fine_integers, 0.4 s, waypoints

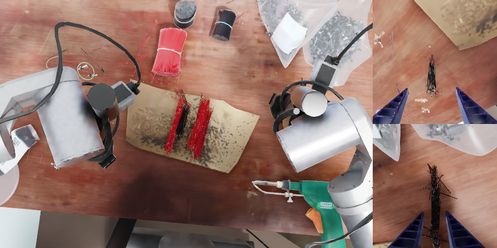R 378 -183 13, 33 -10 -94, -31 -95 0, 33. L 266 222 42, -3 4 -100, -66 -75 0, 71. Camera 237 55 867, 10 -2 -99, 11 -99 3
37763,-18257,1251,30058,-4762,5329,3297,26641,22191,4215,-29221,10935,700,7056

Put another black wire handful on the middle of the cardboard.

37995,-18213,1254,30065,-4756,5379,3237,26640,22164,4229,-29217,10949,724,7154
